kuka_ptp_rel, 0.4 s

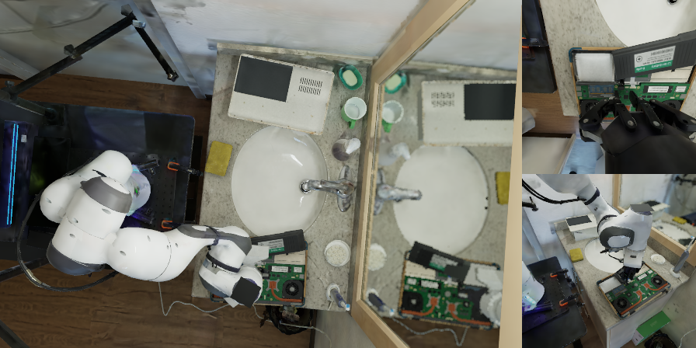R joints -35 10 8 -136 -4 146 64, 456 -229 71, 0 0 -100, 100 3 0, 31. Camera 475 24 1512, 0 5 -100, 100 8 0

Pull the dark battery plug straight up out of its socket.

PTP_REL {A1 0.00, A2 3.29, A3 -0.13, A4 0.07, A5 -1.28, A6 3.16, A7 1.01}
GRIP(31.3)
